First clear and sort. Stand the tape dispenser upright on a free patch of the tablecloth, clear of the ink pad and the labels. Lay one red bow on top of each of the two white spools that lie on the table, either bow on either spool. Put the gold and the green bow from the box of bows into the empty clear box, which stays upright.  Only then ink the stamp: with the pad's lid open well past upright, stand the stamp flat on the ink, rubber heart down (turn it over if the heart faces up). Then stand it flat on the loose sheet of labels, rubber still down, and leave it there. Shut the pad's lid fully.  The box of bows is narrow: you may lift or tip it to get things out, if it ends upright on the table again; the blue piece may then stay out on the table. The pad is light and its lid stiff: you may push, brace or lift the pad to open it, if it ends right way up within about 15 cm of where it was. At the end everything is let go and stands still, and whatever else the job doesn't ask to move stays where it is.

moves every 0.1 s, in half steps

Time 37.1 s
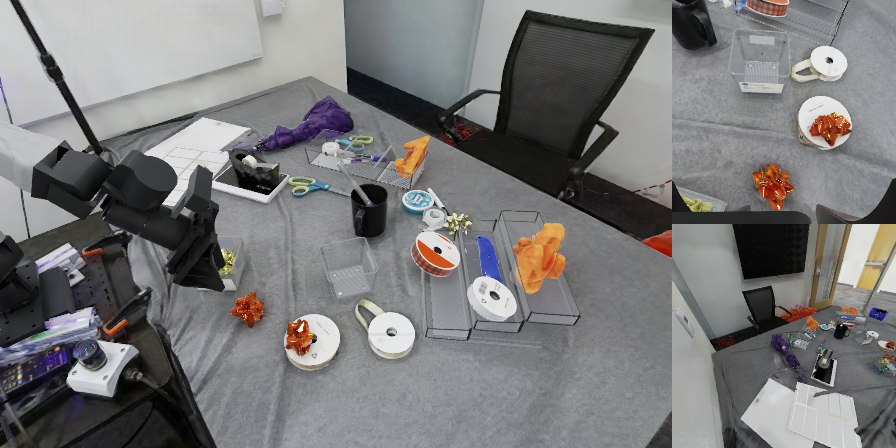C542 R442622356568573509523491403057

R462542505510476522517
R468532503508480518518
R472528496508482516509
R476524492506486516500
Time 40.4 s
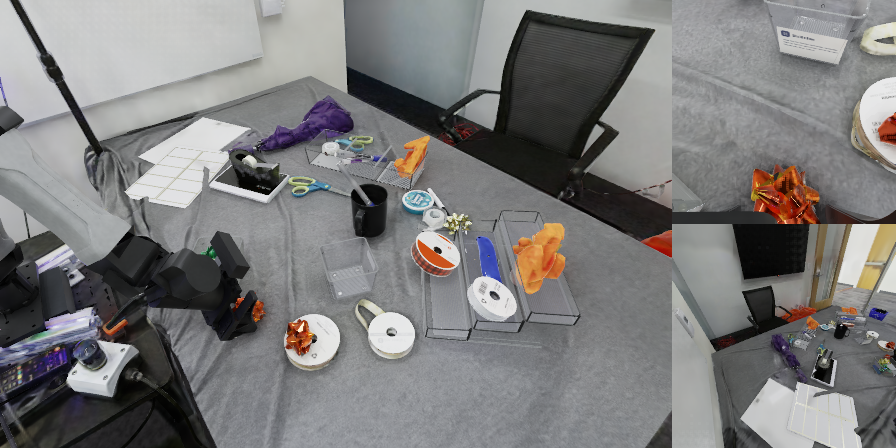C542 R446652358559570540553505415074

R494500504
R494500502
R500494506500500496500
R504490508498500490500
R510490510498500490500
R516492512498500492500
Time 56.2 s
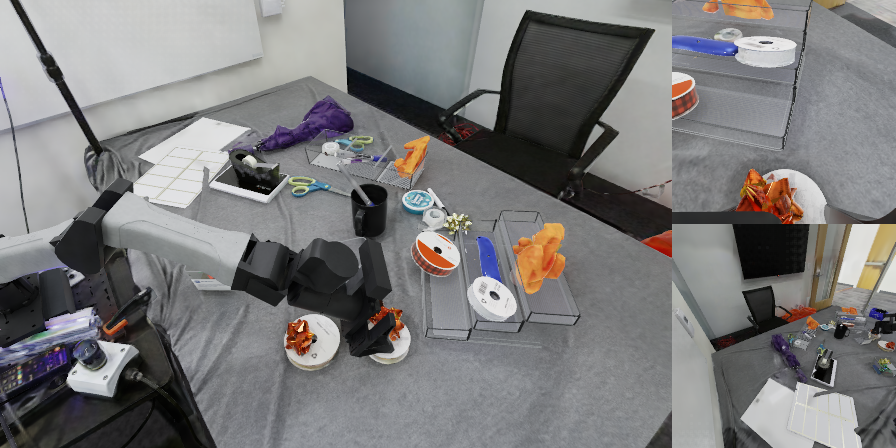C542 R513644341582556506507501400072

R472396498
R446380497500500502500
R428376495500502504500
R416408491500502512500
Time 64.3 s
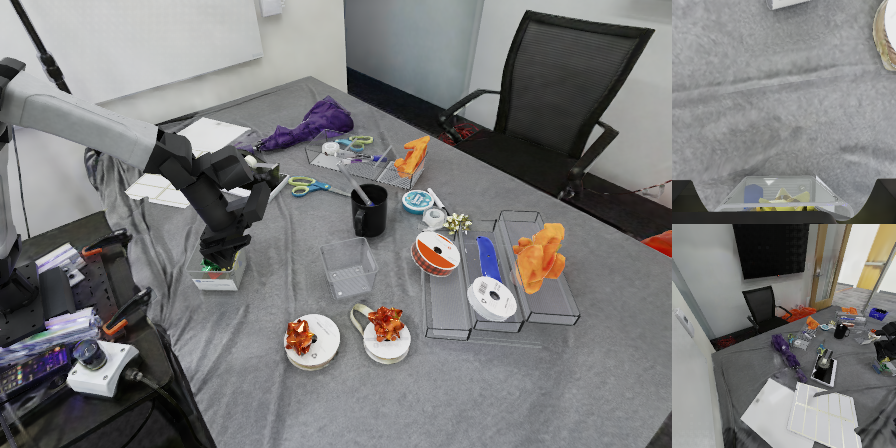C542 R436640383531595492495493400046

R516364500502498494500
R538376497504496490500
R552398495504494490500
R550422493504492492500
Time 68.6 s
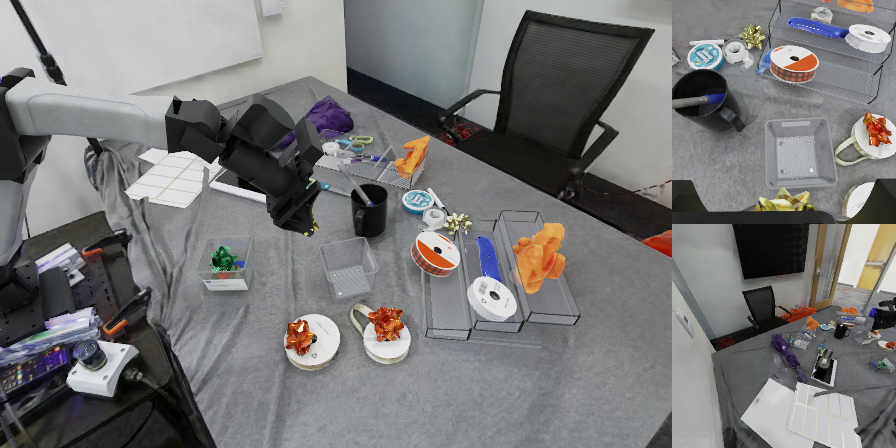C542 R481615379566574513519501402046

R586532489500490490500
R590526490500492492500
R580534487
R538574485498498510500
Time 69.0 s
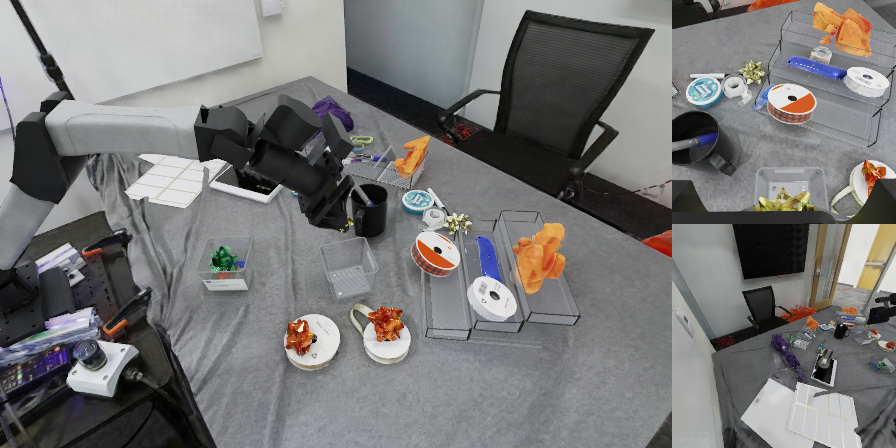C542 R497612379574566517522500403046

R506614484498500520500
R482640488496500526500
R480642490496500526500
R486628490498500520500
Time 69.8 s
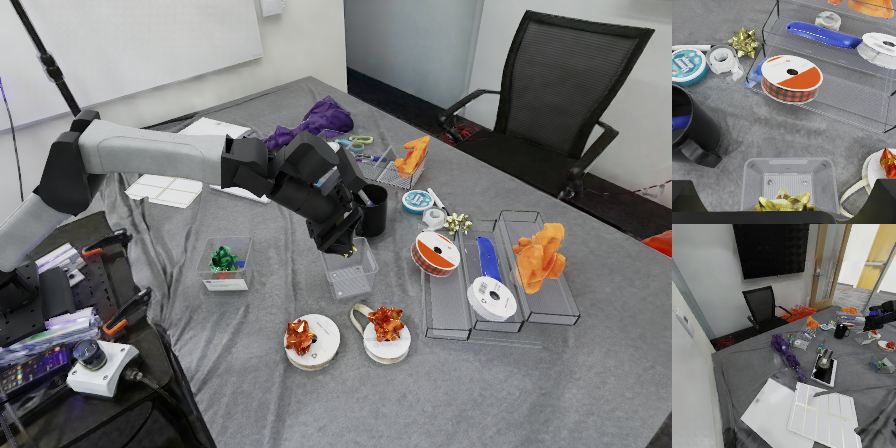C542 R496628378568572516523500403046

R496580492498500510500
R494582492498500510500
R492580492498500510500
R492576492498500510500
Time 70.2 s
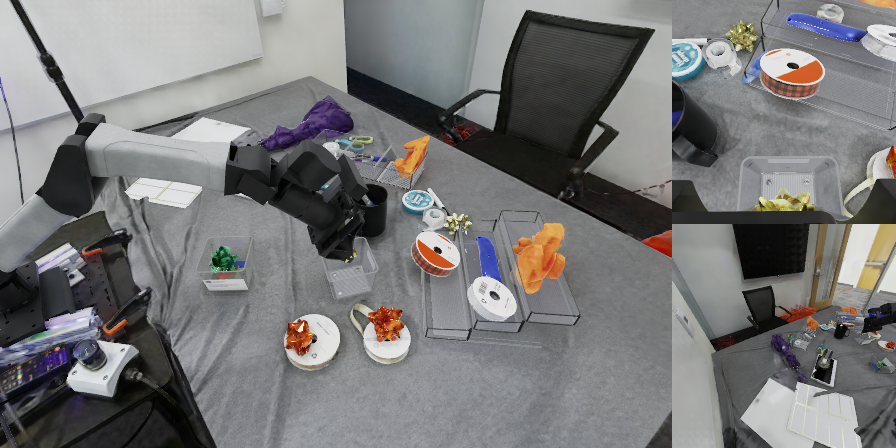C542 R496632378567573516523500403046

R494574492498500510500
R494570492498500510500
R492566492498500510500
R494558492498500508500
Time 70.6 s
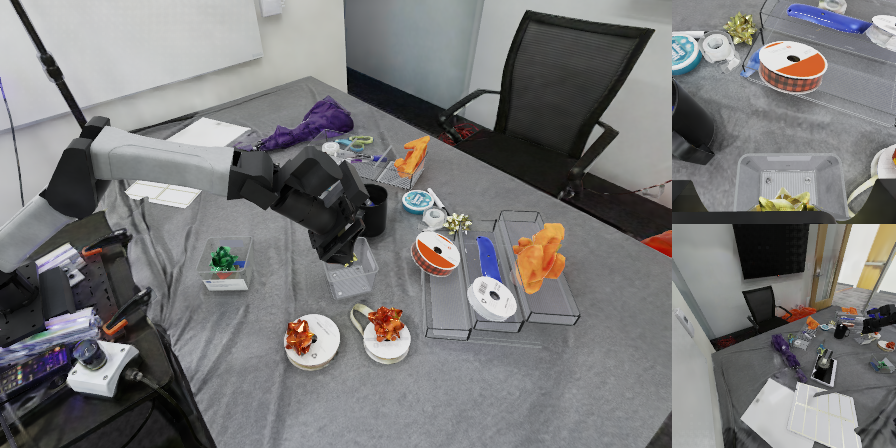C542 R496635378566574516523501403046

R494550492498500506500
R494550492498500506500
R494550492498500508500
R492548492498500508500
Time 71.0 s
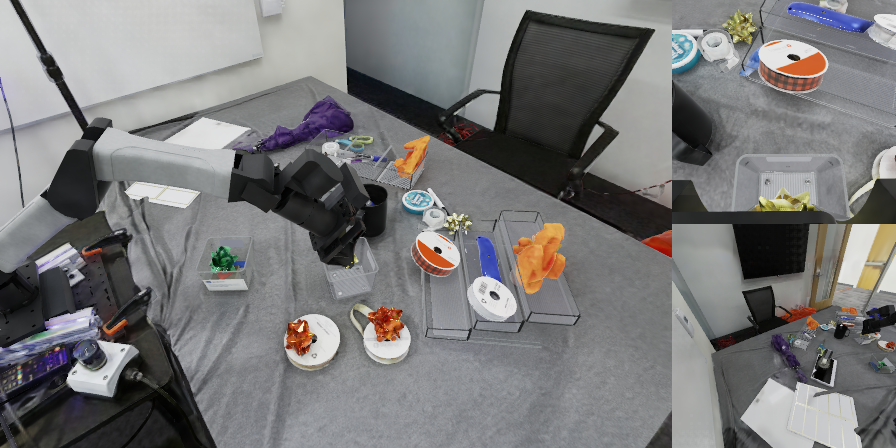C542 R496637378566574516523500403046

R492540492498500508500
R496520494
R500500494
R502490496
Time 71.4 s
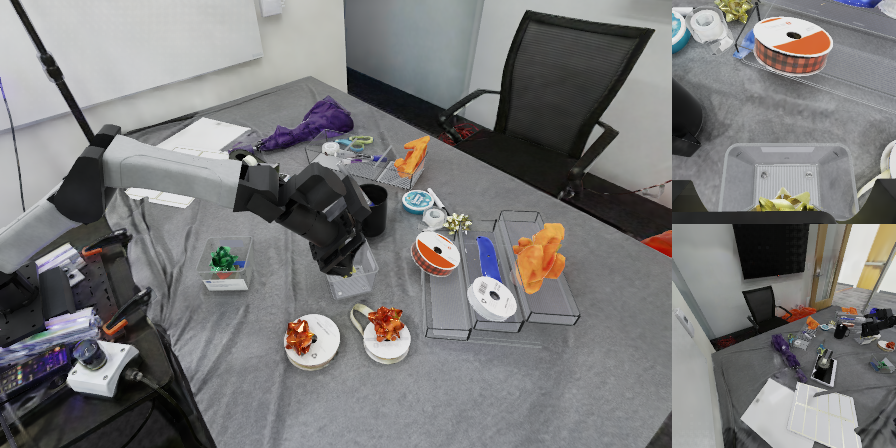C542 R495642377563576515523500403046

R502490498
R502490500
R502490502
R500490502
R502490502
R500490502
R500490502
R500490502
R500490502500500498514
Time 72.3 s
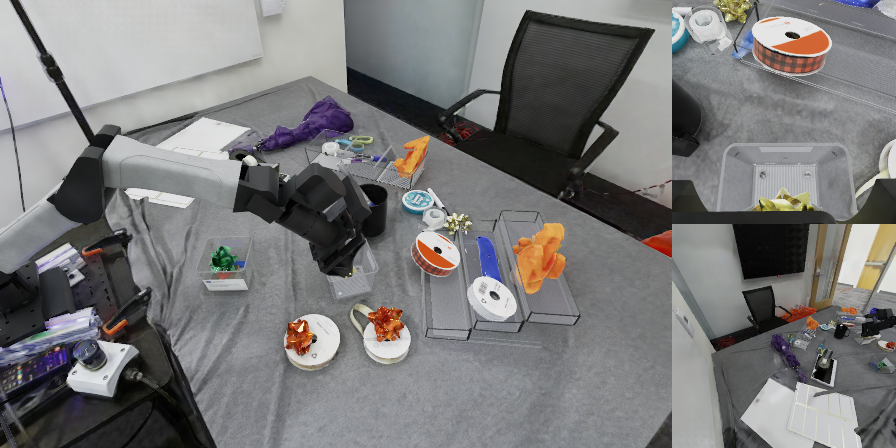C542 R495642377563576515523500403048

R500492502500502498514
R500490502500500498509
R500492500
R500492502
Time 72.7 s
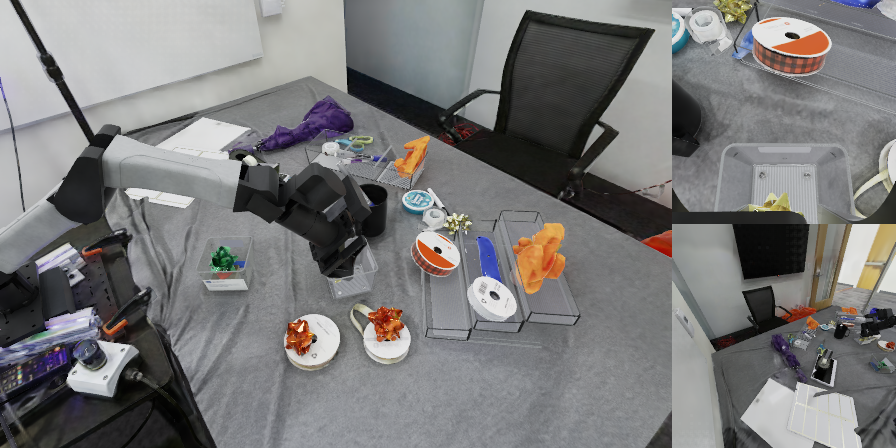C542 R495642377563576515523500403060

R500492502
R500460500
R500428500
R484390498
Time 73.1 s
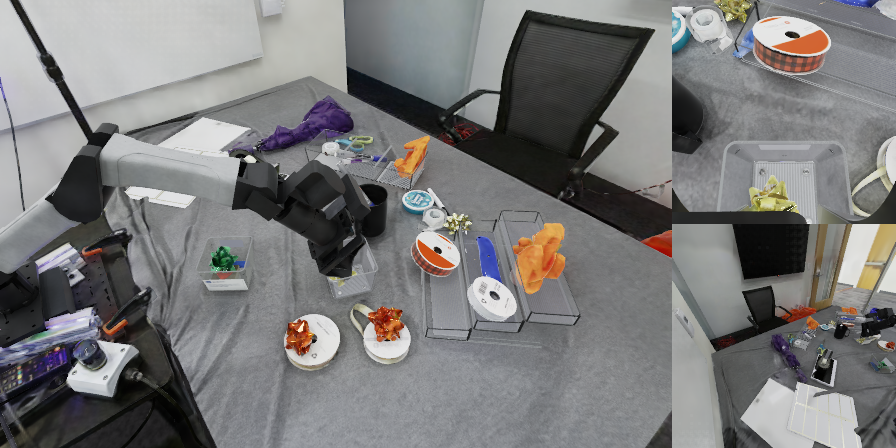C542 R495640377562577515523500403060

R472354496
R444374497500498502500
R424416501498494508500
R404474502494492518500
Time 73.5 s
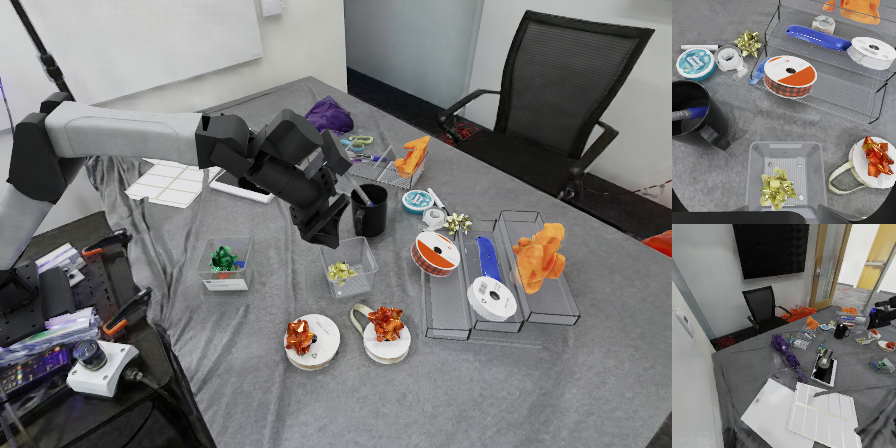C542 R488617376565574515523499403060

R394524506492490528500
R394546508491488532500
R396540510491486530500
R428518511494488518500
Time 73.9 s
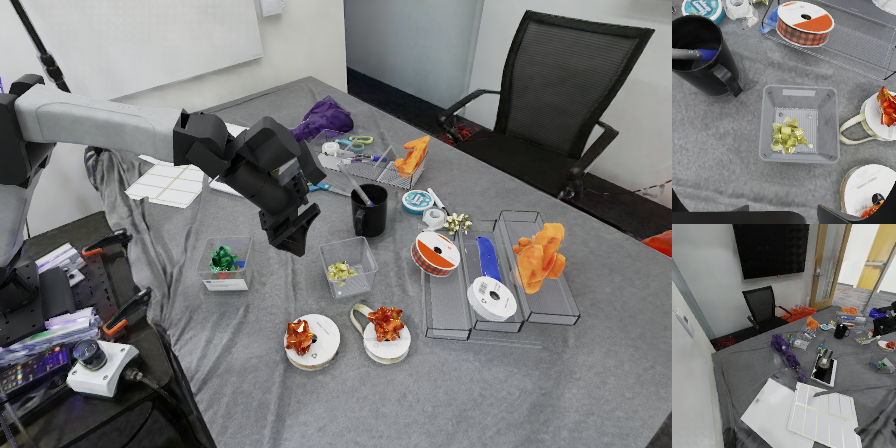C542 R472623376553584515528500404060

R430502511494490514500
R430496511494490512500
R414502511494488516500
R434504509494490514500
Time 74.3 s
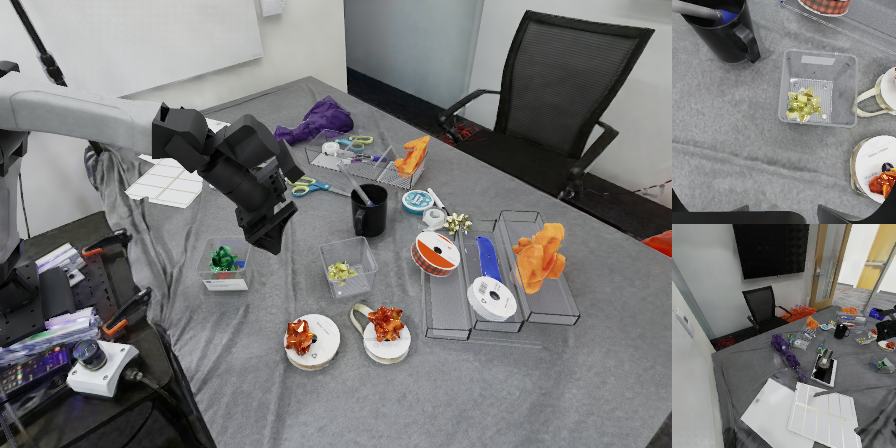C542 R460622378547587516532500405060

R432508509494490516500
R426512507494490516500
R406514506492488520500
R428510505494490518500
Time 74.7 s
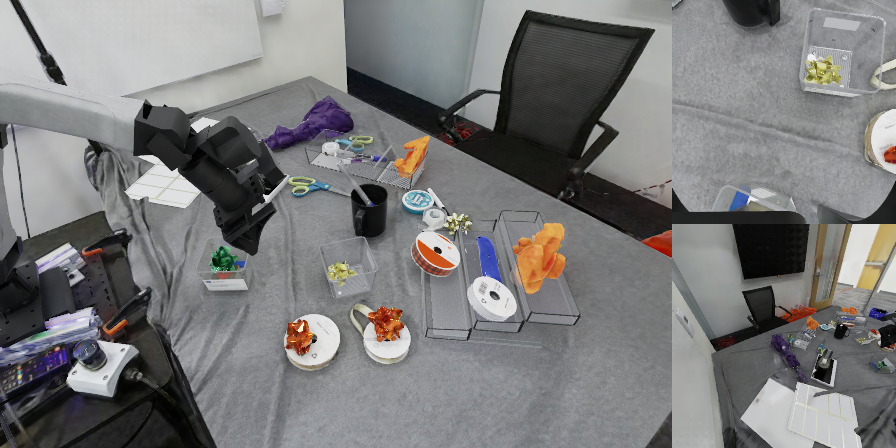C542 R449624379539591516537500407060

R432506507492490516500
R428508507492490516500
R412512504492490520500
R426510505494490518500
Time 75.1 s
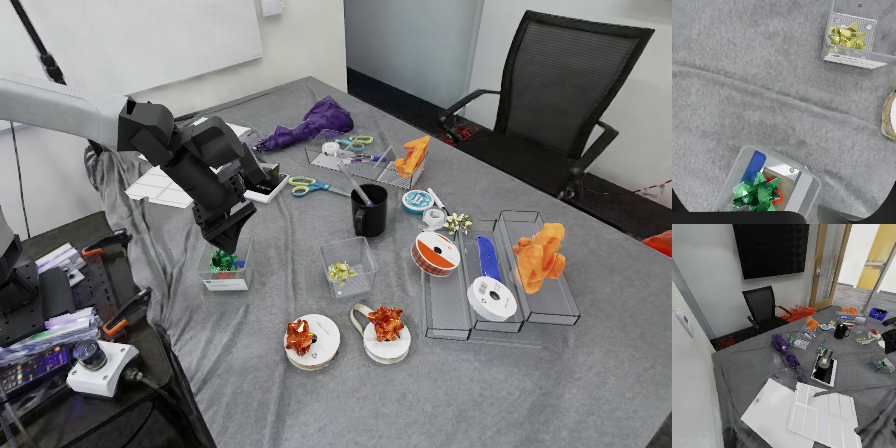C542 R437624381532593515541500409060

R440508503494492514500
R450508501494494512500
R450508501494494512500
R456508501494494512500
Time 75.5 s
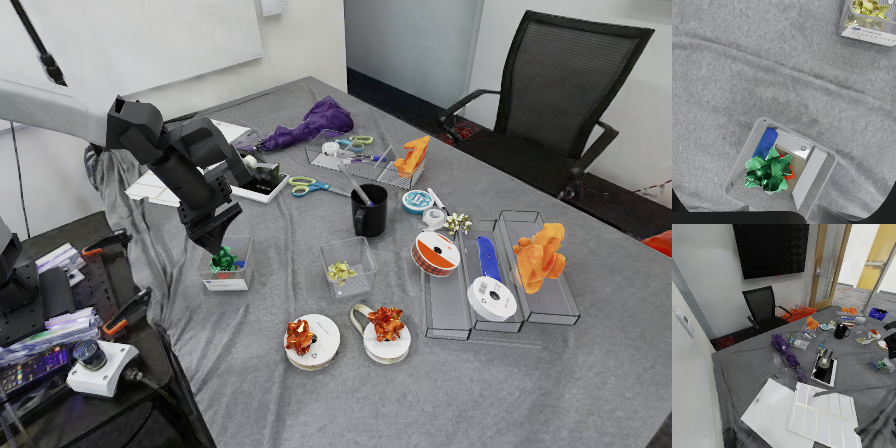C542 R430625381527595514544501410060

R462506501496494510500
R468506499496496510500
R472506500496496510500
R474506500496496508500
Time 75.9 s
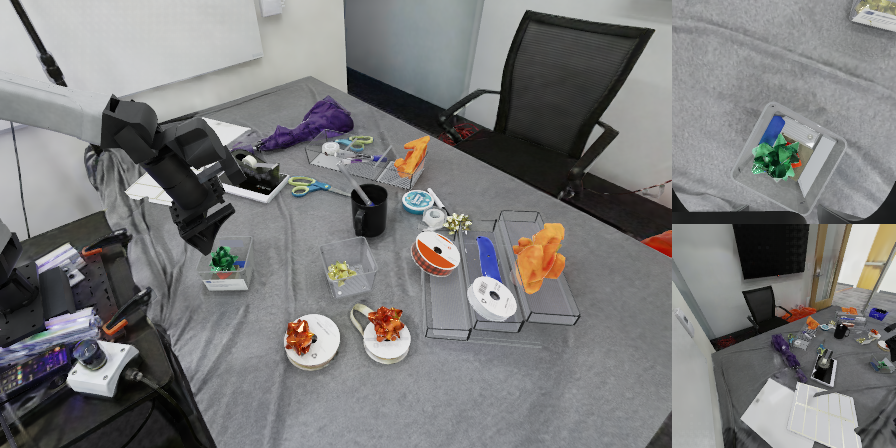C542 R426625382524596514545501411060

R474506502496496508500
R472506500496496508500
R480504500496496506500
R486504500496496506500
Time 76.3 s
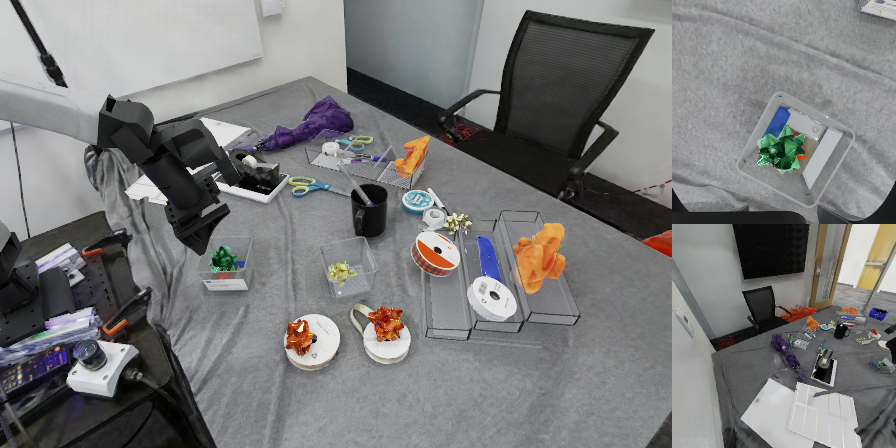C542 R423625382523597513546501411060

R490504498496498504500
R492504498
R494504498
R494502500
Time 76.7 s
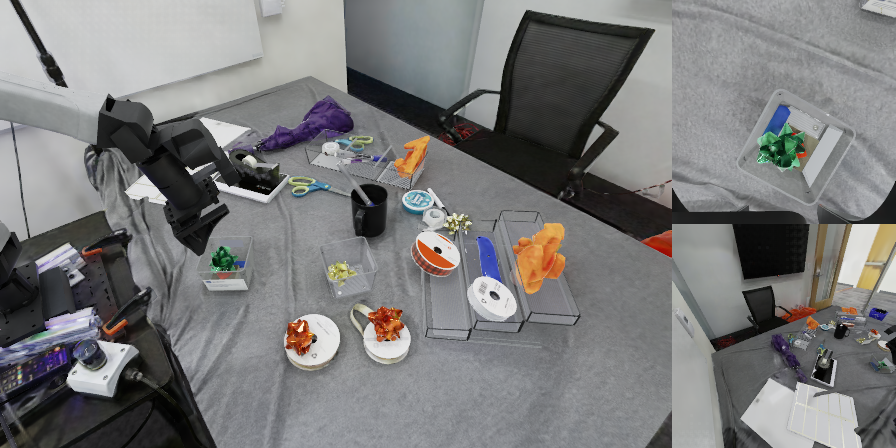C542 R423625382522597512546501411060

R496502500
R496502500
hold
hold
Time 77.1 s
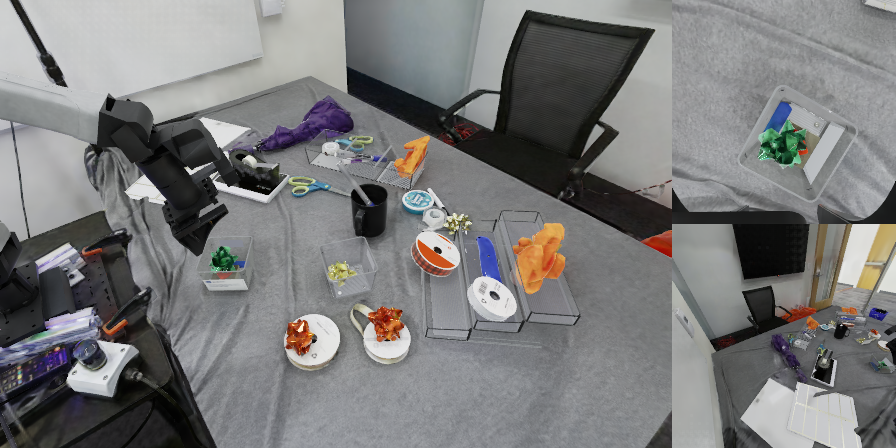C542 R422625382521597512547500412060

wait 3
R504502500
hold
R518508504502490514500
R534516507502480526500
R546524511501472536500
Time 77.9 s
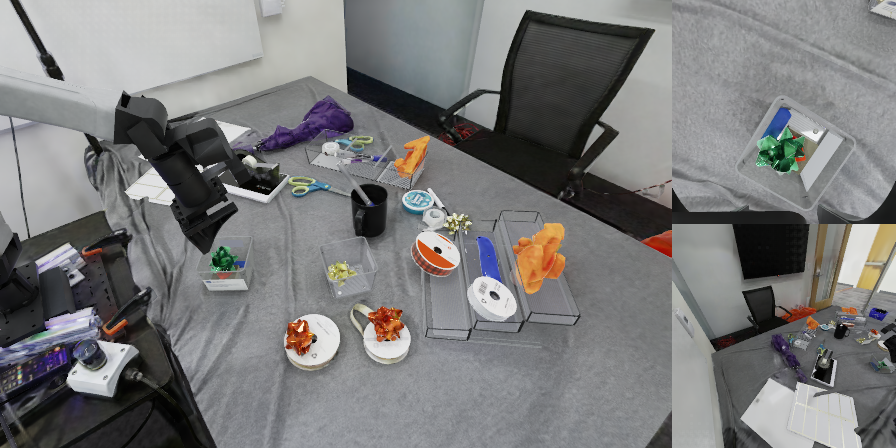C542 R427626383516598511552502414060

R536532511503468544500
R514536504503470546500
R502540502503472544500
R484552502503482534500
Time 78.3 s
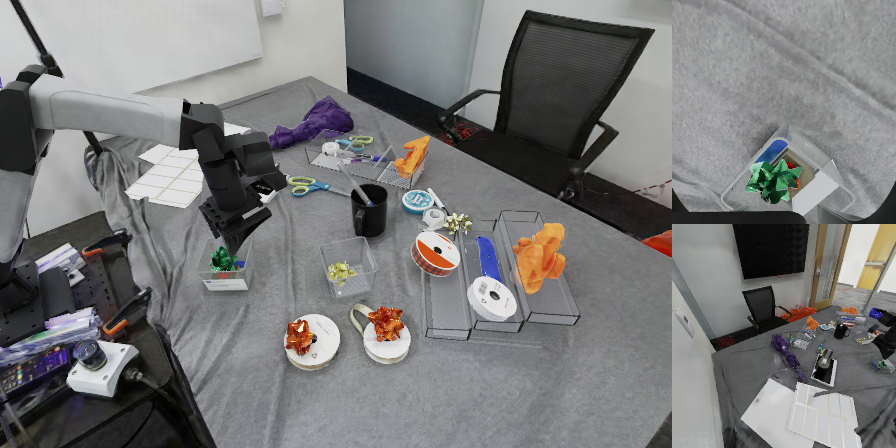C542 R435631385497599512563511423060

R474564504504488524500
R470566505504496516500
R478568508504498510500
R490568512504500504500
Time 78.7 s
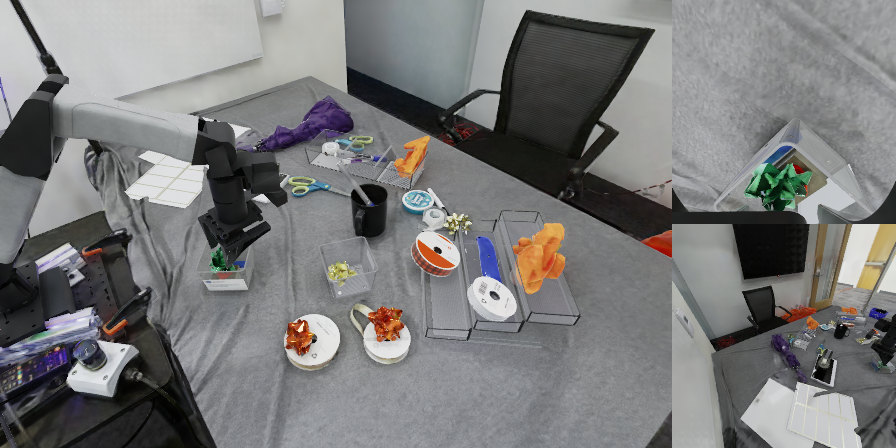C542 R431638384489599511564516425060

R498568514
R502552512
R502538512
R502528512504502500495
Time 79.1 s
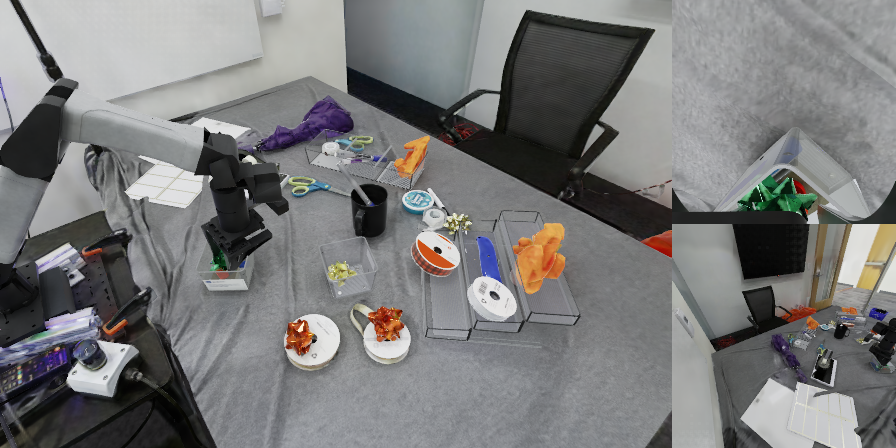C542 R431643384489599511564515425059

R500524510504502502495
R496522508504502502495
R496522508504502504495
R496520506504502504495
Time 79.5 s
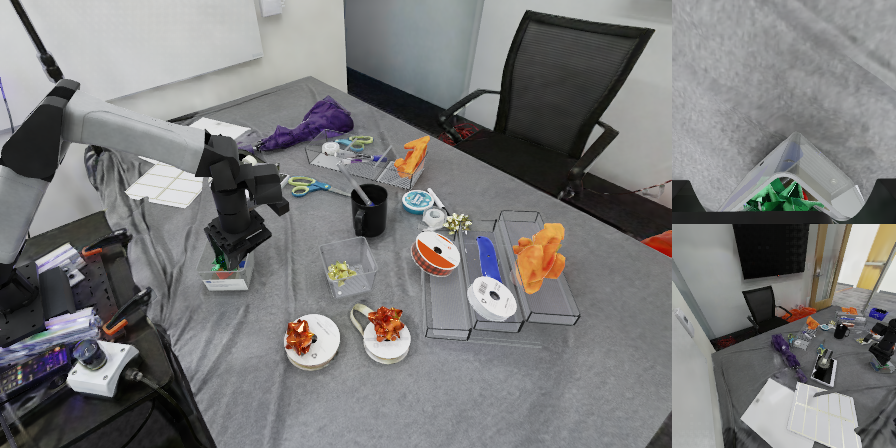C542 R431644385489599512564516425048

R496514504502500504495
R498510502500500502495
R500508500500500500495
R500506500500500500495
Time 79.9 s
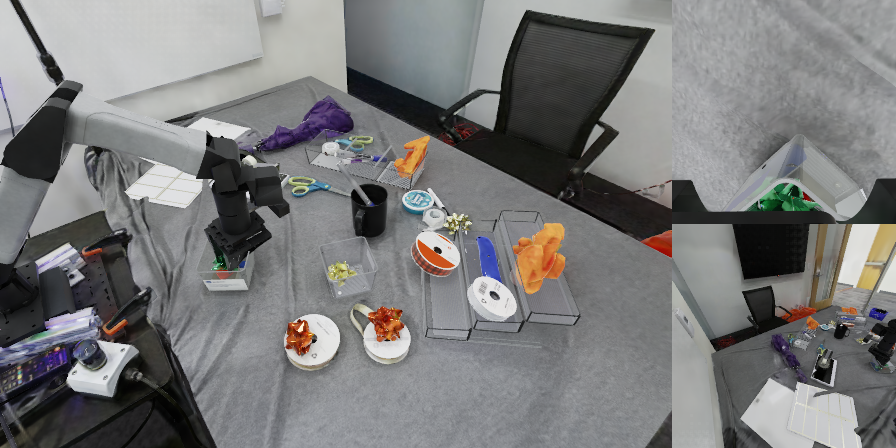C542 R431645385488598513564518425046

R500506500500500500495
R500506500500500500508
R502484496
R504460494
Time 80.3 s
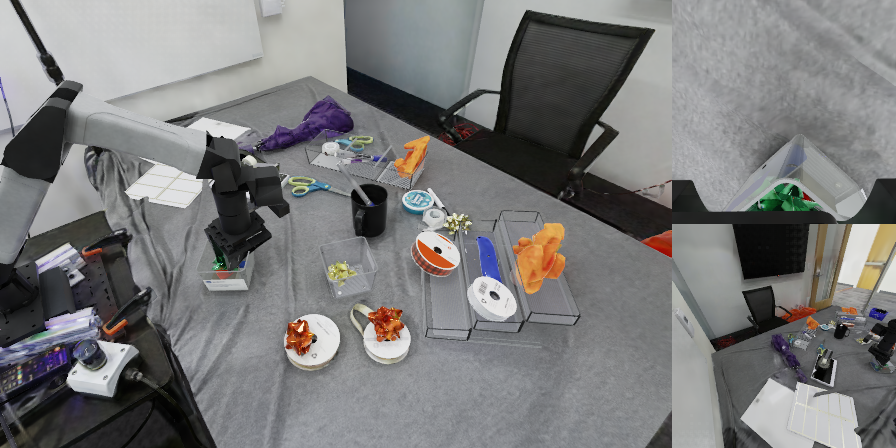C542 R431645385488598513564518425046

R508424488
R512390486
R522380486500506494495
R526384482500514488495
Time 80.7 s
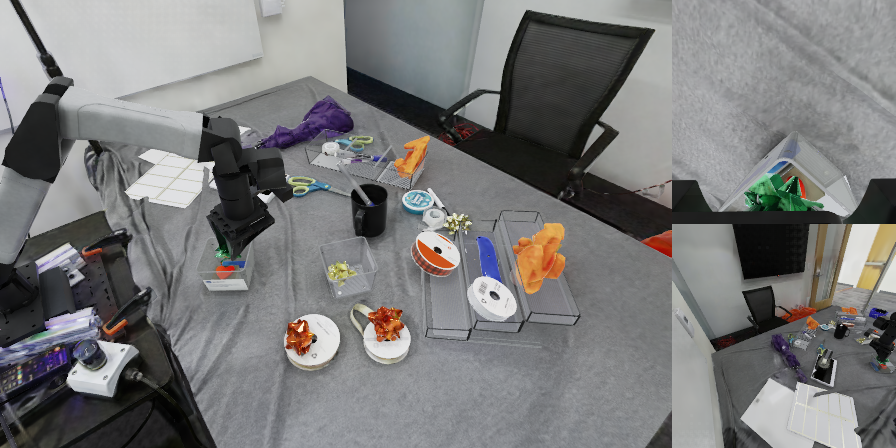C542 R435635386492599514564516425043

R530406479500526484495
R536418479500534478508
R550418483501540468500
R562414487501544460500
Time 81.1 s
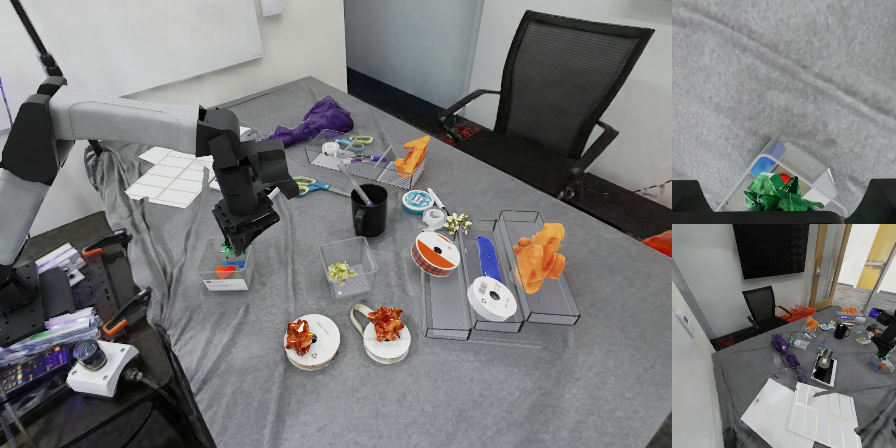C542 R439632385498599515553513416042

R570408489501542456500
R570404489501540454500
R564410487501534458500
R548420485501526466500
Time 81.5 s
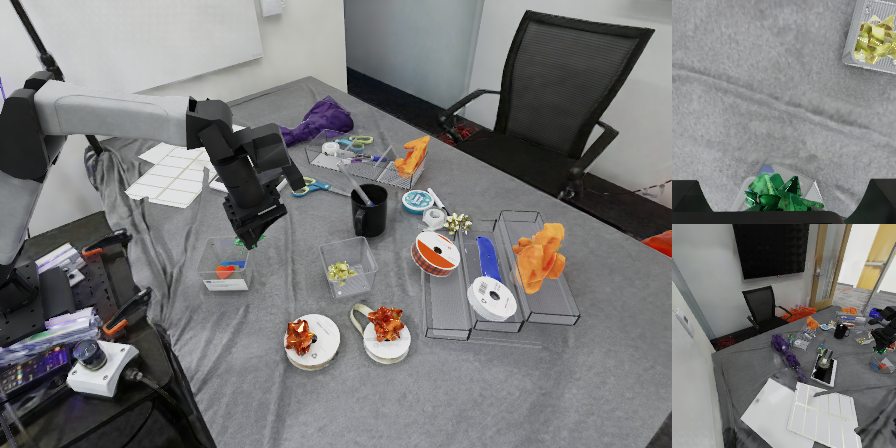C542 R447628385514598514541508409042

R540422485501522470500
R534424485500520474500
R532424485500520474500
R530422485500518474500
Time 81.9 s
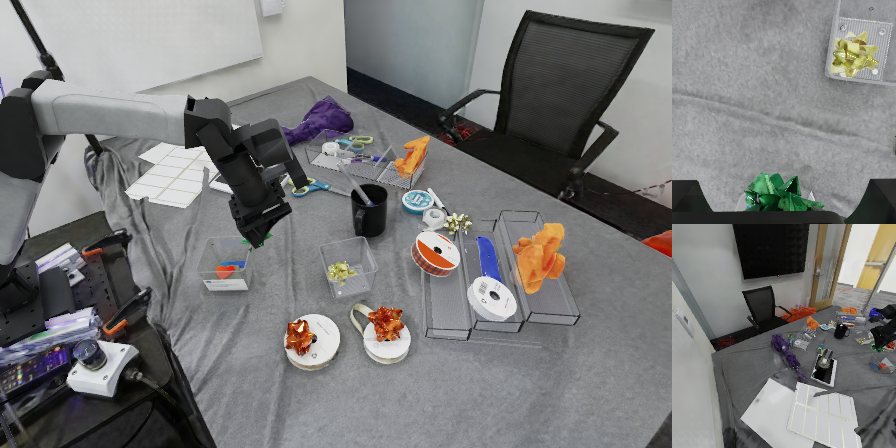C542 R451627385521597513534506406042

R530420483500518474500
R530418483498518474500
R526420482498516476500
R520422482498512478500
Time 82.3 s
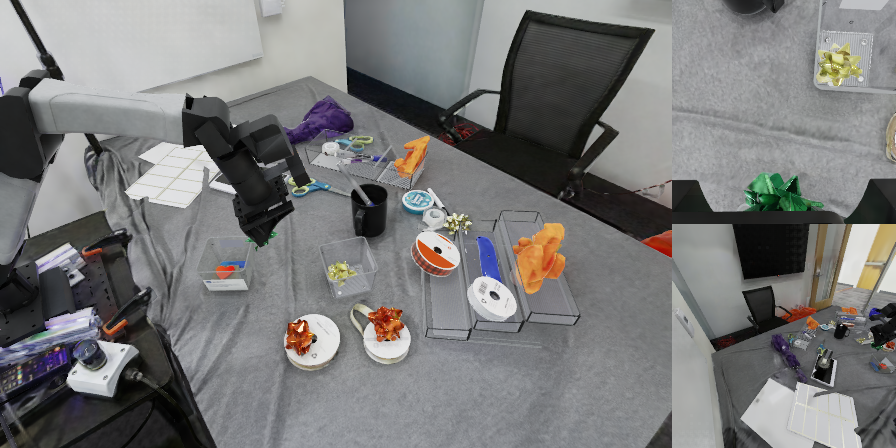C542 R454626385525596512529504404042

R516424484500510480500
R512424484500508482500
R510424484500506482500
R508426484498506484500
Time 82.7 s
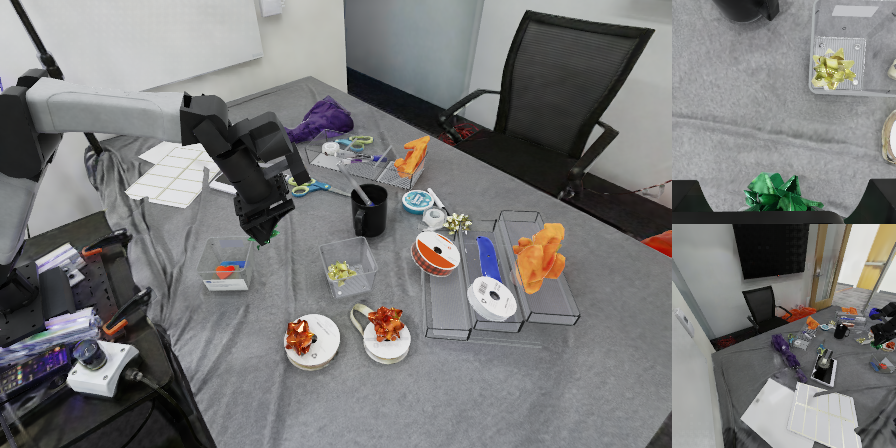C542 R455624385528595511527503404042

R508432486498504484500
R504448490500502490500
R500472496
R496496498
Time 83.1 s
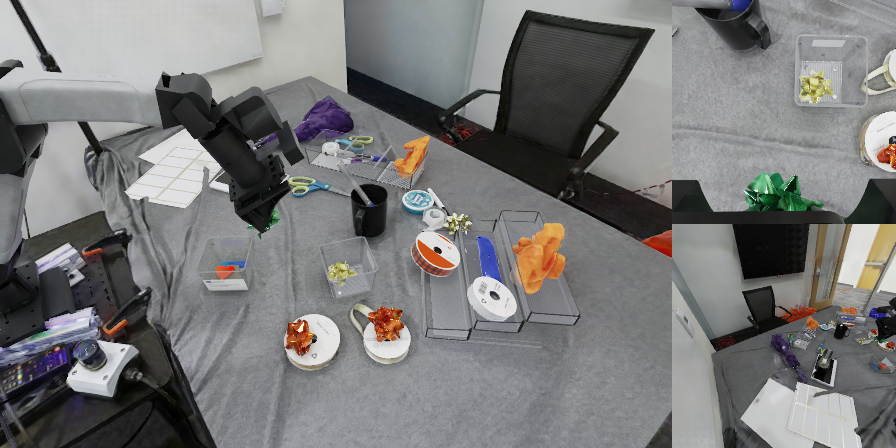C542 R457615383536592511525501403042

R490510500
R490514500500500506500
R494512502
R496512502
